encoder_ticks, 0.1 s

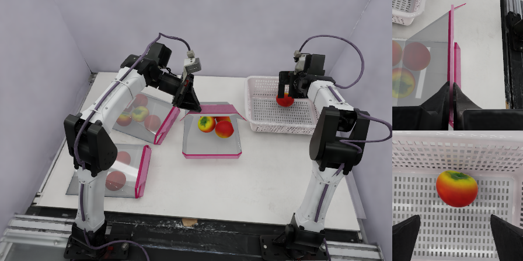R joints -10 121 99 -22 -5 -7, 550 -388 119, 72 -4 -70, -3 -100 2, 89. L joints -24 125 127 -62 61 36, 378 -16 242, -15 -90 -41, -94 0 33, 3. Camera -129 -27 838, 57 3 -82, 1 -100 -3
1938,3422,3175,1793,1995,1968,89,1778,3465,3491,1341,2747,2453,3

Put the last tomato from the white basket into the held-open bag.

1931,3445,3207,1764,1972,1958,88,1778,3465,3491,1341,2747,2453,0
